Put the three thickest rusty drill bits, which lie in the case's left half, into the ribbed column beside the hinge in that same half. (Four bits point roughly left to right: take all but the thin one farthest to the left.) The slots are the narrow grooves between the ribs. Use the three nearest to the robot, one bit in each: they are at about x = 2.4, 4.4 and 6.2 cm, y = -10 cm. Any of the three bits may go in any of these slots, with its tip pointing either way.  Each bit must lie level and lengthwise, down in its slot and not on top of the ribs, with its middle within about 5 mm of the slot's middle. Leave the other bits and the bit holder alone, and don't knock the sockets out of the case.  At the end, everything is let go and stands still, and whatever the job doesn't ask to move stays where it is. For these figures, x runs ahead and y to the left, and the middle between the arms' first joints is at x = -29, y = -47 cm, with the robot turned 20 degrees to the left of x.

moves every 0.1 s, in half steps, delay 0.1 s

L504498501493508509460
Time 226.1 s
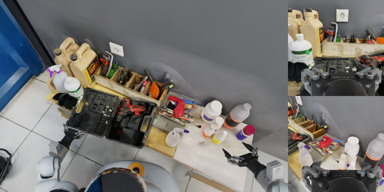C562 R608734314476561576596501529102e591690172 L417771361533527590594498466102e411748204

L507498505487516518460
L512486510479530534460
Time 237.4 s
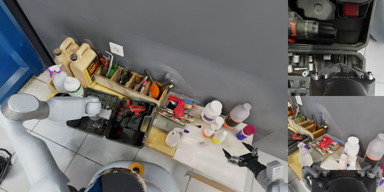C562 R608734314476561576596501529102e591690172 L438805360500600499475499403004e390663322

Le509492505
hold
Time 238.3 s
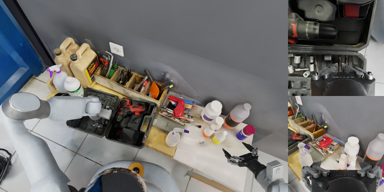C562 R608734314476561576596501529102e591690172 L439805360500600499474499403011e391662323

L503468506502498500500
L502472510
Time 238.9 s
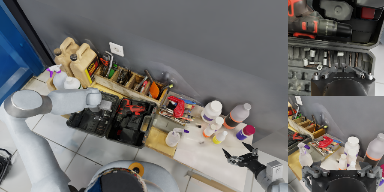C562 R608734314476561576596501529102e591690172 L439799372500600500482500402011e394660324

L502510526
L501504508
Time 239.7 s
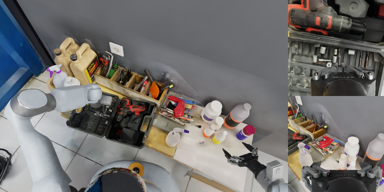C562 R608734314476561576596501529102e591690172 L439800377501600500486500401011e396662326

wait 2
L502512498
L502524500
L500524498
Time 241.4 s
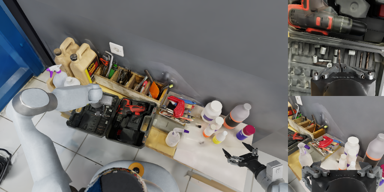C562 R608734314476561576596501529102e591690172 L439800377500600500486500401005e397661326

L479492439500520500496
L483508436498516500495
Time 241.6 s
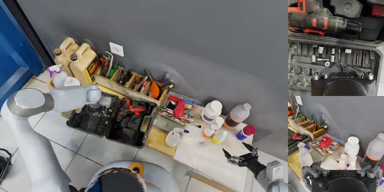C562 R608734314476561576596501529102e591690172 L438798373500600501481501402005e395659324

L488512455498510500495
L494506479
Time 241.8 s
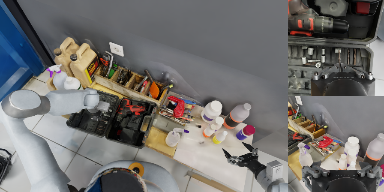C562 R608734314476561576596501529102e591690172 L437799368500600500476500403005e393657323

L497502492
hold
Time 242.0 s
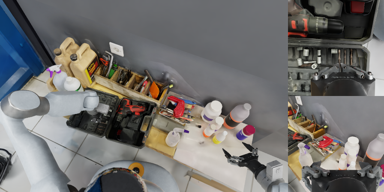C562 R608734314476561576596501529102e591690172 L436800366500600499474499403005e392657322

hold
L498514500
L498528500
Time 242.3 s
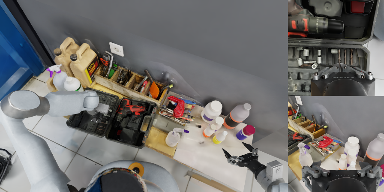C562 R608734314476561576596501529102e591690172 L436800366500600500474500403005e392658323

L498530498
L498520500
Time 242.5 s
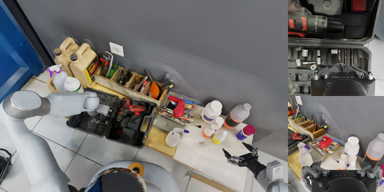C562 R608734314476561576596501529102e591690172 L436803366500600499474500403005e393659323

L500510502
L500506502
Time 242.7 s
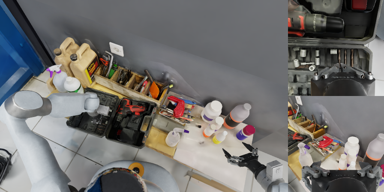C562 R608734314476561576596501529102e591690172 L436804366500600499474499403005e393660324

hold
hold
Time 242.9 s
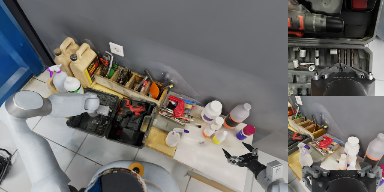C562 R608734314476561576596501529102e591690172 L436805365500600499474499403005e393661324

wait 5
L500498500500500500514
L500498500500500500507
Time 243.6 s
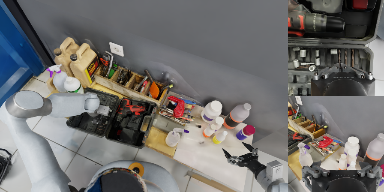C562 R608734314476561576596501529102e591690172 L436805366500600499474500403005e393661324

L500490500500500500505
L500482498
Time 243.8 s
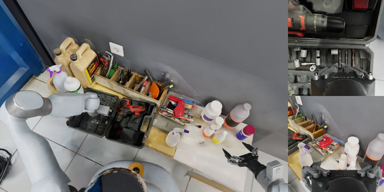C562 R608734314476561576596501529102e591690172 L436805366500600500474500403010e393661324

L492462499
L482448501
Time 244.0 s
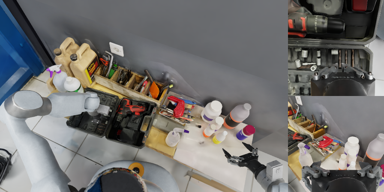C562 R608734314476561576596501529102e591690172 L436802366500600499474500403011e393659323

L471444507500500500528
L465444508500500500528
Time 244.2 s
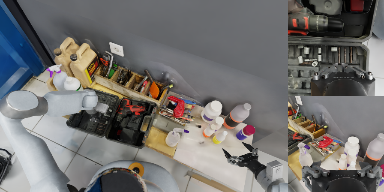C562 R608734314476561576596501529102e591690172 L434797366500600499474499403015e391656321

L469458507502498500519
L479472506502498500505e476492480
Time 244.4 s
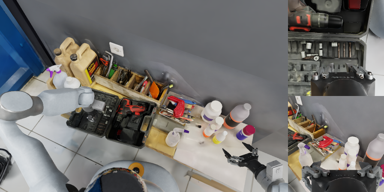C562 R608734314476561576596501529102e591690172 L431792368500600500474500403036e389653318

L487488496
L498496498
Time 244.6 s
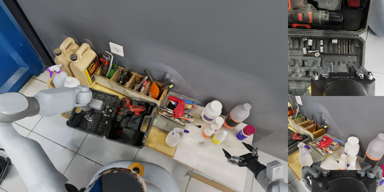C562 R608734314476561576596501529102e591690172 L429790368500600500474500403039e387652317

hold
hold
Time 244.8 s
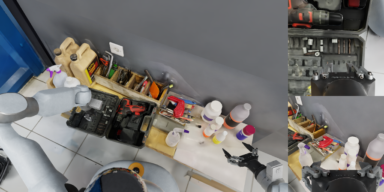C562 R608734314476561576596501529102e591690172 L429790368500600500474500403039e386652316

hold
hold
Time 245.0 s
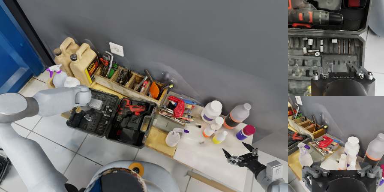C562 R608734314476561576596501529102e591690172 L429790368500600500474500403039e386652316

hold
hold
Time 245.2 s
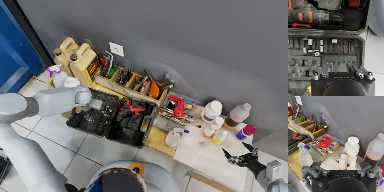C562 R608734314476561576596501529102e591690172 L429790368500600500475500403039e386652316

hold
hold
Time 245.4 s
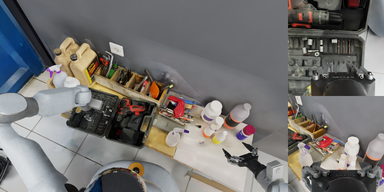C562 R608734314476561576596501529102e591690172 L429790368500600500475500403039e386652316

hold
hold
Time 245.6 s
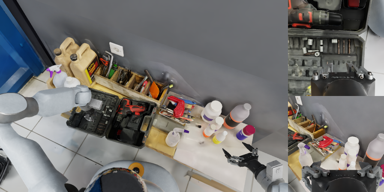C562 R608734314476561576596501529102e591690172 L429790368500600500475500403039e386652316

hold
hold
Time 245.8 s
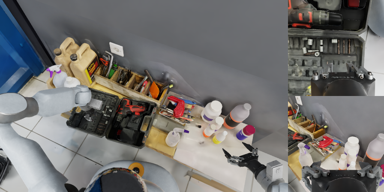C562 R608734314476561576596501529102e591690172 L429790368500600500475500403039e386652316

done
